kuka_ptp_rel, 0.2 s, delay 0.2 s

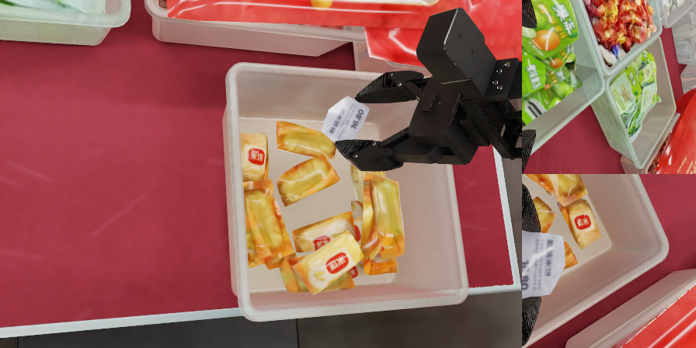R joints -34 -50 38 -135 -72 88 -11, 339 -126 134, 24 32 -92, 87 -49 6, 63. L joints 21 22 66 -110 -3 28 -95, 271 541 223, 70 -44 -57, -52 -85 1, 92. Camera 157 198 699, 19 -33 -92, -7 -94 33

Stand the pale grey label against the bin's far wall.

R: PTP_REL {A1 0.00, A2 1.02, A3 3.63, A4 -0.93, A5 -17.84, A6 -17.51, A7 -25.79}
R: GRIP(56.3)
